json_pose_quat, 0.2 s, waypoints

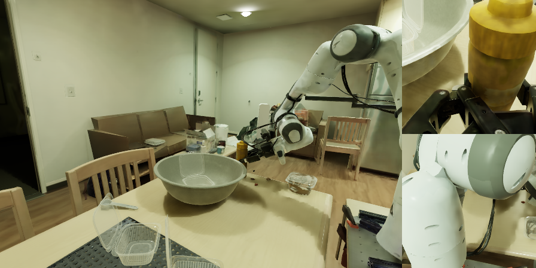R 601 -195 100, 84 32 -44, 36 -93 -1, 54. Camera 229 747 463, 54 -81 -23, -83 -56 2
{"arm": {"position": [0.601, -0.195, 0.100], "rotation": [0.099, -0.836, -0.152, -0.518], "gripper": 0.054}}

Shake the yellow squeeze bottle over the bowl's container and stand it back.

{"arm": {"position": [0.612, -0.202, 0.093], "rotation": [0.093, -0.830, -0.150, -0.529], "gripper": 0.015}}
